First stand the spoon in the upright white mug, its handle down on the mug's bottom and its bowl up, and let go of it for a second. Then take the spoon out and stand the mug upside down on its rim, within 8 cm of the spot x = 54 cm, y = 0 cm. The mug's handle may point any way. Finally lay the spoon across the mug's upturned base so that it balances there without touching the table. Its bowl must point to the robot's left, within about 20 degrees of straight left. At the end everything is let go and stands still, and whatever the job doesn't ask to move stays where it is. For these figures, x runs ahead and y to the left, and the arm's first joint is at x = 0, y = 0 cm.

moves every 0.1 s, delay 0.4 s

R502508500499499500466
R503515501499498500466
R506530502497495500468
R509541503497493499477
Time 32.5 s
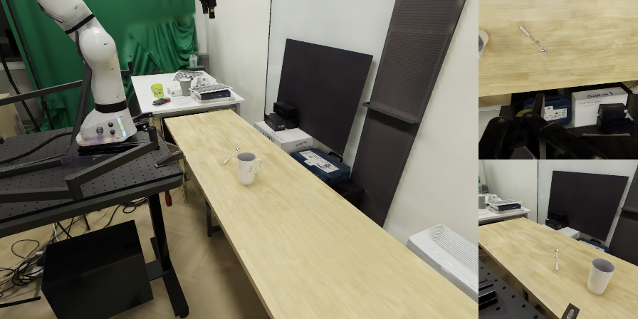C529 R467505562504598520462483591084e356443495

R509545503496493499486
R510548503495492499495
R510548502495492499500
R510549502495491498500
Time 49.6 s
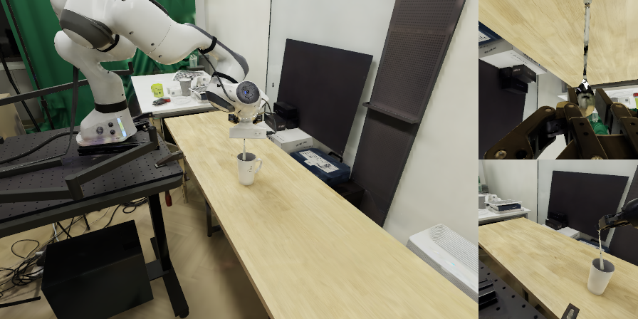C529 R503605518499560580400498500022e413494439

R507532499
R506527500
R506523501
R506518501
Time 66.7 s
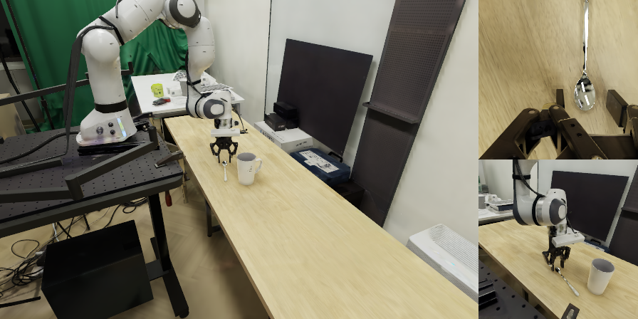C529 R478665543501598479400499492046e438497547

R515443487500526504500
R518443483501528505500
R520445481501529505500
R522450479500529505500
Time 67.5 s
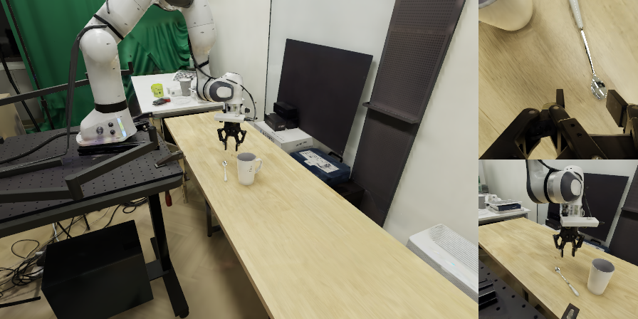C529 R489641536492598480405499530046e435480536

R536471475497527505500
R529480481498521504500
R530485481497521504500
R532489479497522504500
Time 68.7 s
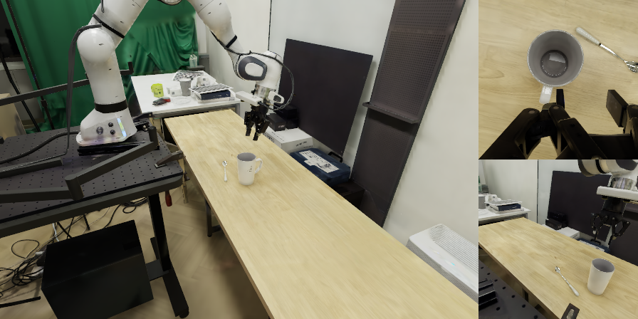C529 R512620515473595484444498583046e439478524

R516518495498509503500
R513515496499507503500
R512514497499507503500
R511514498499507502500
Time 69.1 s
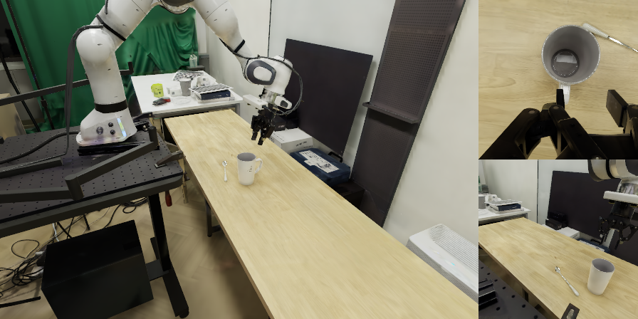C529 R516624512469594485453499588046e443485523

R510514497499507502500
R508514498499506502500
R507512499500504502500
R506509499500503502500
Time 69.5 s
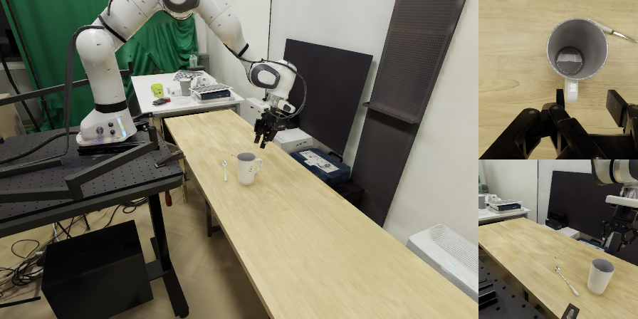C529 R519626511468593485458500591046e445489523

R505507500500503502500
R504506500501503502500
R504506500501502502500
R504506500
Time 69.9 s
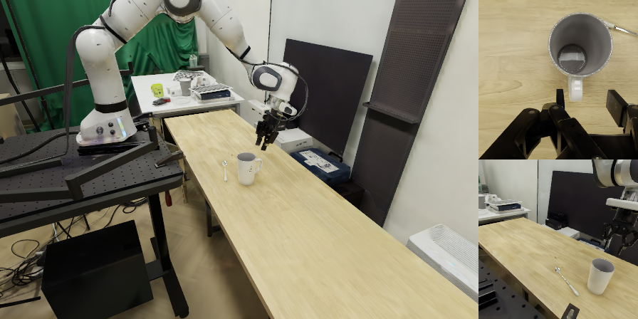C529 R520628510467593485460501592046e447492523

R504505500
R503503501
hold
hold
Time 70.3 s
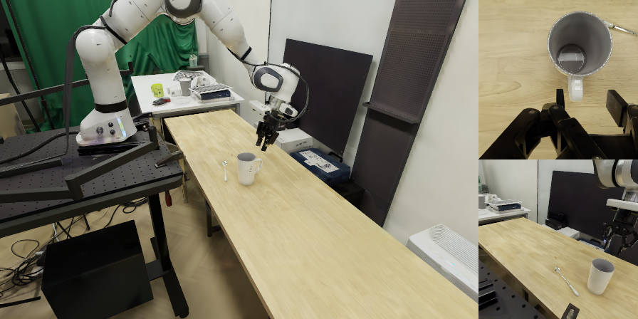C529 R520629510466593486462500593046e447493523

R499498501
R498498500
R498498500
R498498500
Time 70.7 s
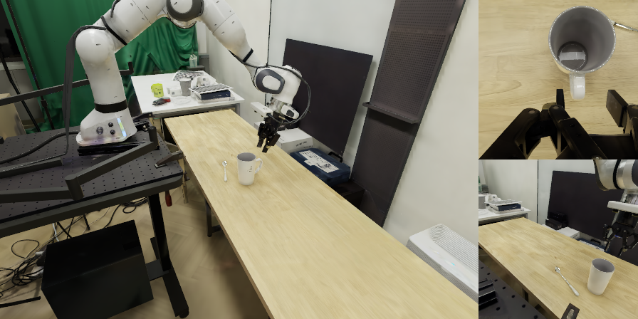C529 R521630510465593486463500593046e448495523

R498498500
R498498500
R498498500
R498498500
R499505500
R499512501
R498523501500501500500
R498531501
R499535500
R503532500
R506528500
R507523501
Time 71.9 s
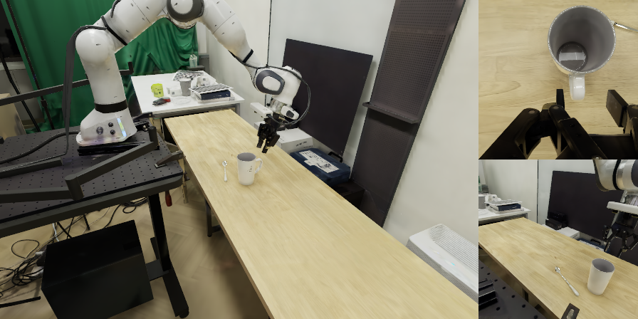C529 R519632510464592486463499593046e449497523

R507520501
R507519501
R506519501
R507517501
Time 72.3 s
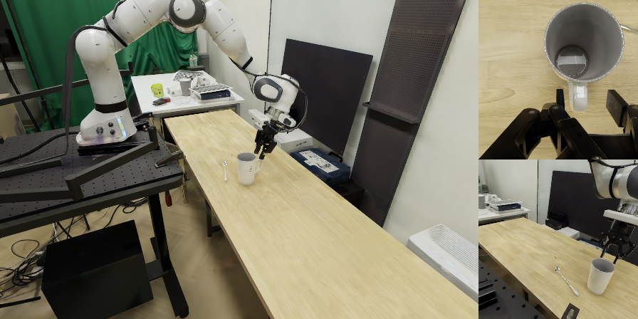C529 R518639510463592486463499593046e450500523

R506517501
R506516500
R507514501
R507512501
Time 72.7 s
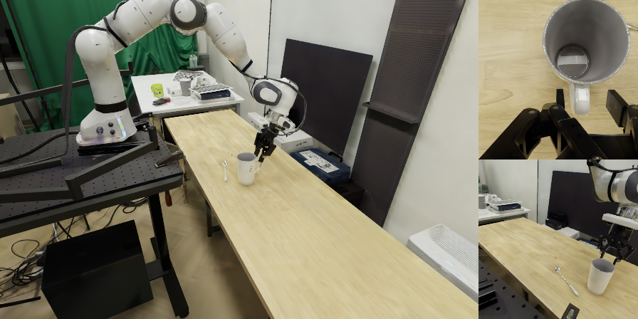C529 R517642510463592486463499593046e450502523

R508510502
R508509502
R508509502
R508509502
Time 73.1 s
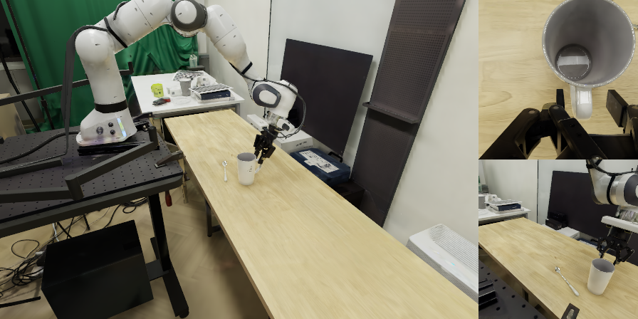C529 R516644509463592486463499593046e450503523

R507509501
R505507500
R503504500
hold
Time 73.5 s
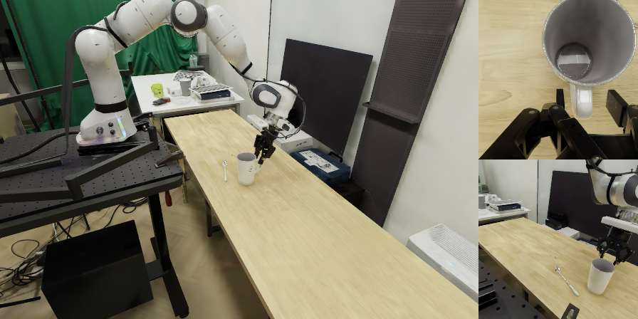C529 R517644510464592486463499593046e451504522

hold
R500498501
R499498500
R498498500
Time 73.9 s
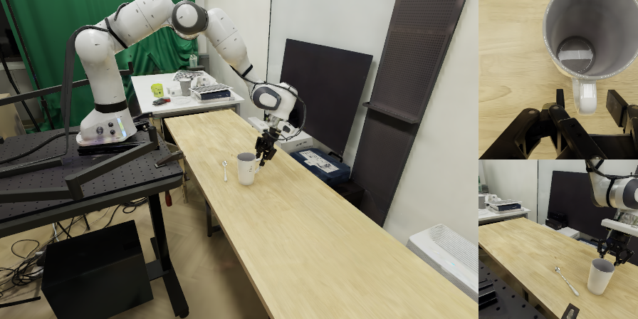C529 R518647510465593486463500593046e451505522

R498498500
R498498500
R498498500
R498498500
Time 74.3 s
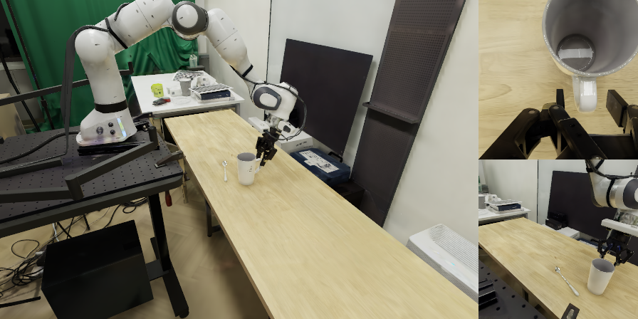C529 R519646510465593486463500593046e451506522

R498498500
R498498500500500501460
R498498500500500501460
R498498500500500501460
R498498500500500501466
R498498500500500501475
R498499500500500501483
R498499500500500501483
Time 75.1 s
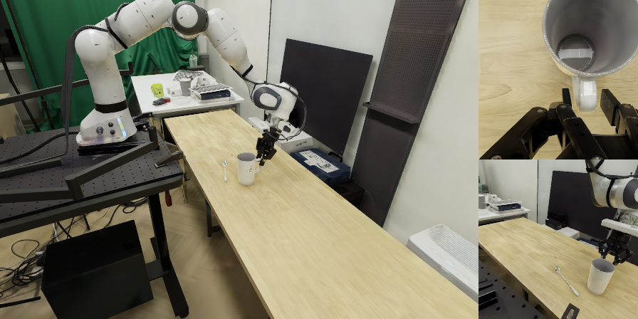C529 R519646510465593486463500593026e451506522

R498499500500500501483
hold
hold
R501498499
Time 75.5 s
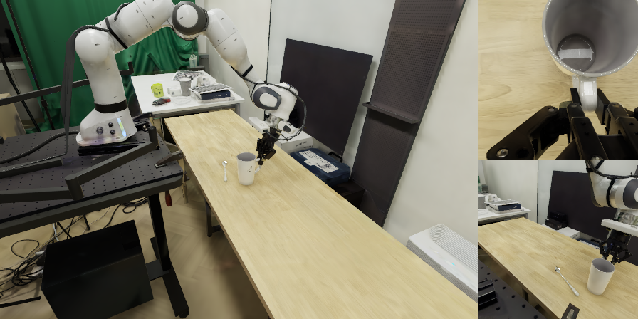C529 R519646510465593486463500593018e451506522

R501498499
R501493500500499499490
R500487500
R498475505502495495490
R495465509503491492490
R491460515506486487490
R485458520507482484490
